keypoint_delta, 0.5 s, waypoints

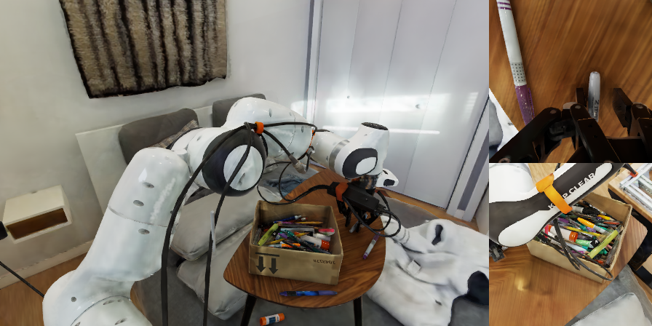R 340 574 654, -1 100 0, -68 -1 73, 28. Camera 586, -1 45 89, 100 3 0

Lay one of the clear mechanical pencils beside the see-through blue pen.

R501458497497499488496499500
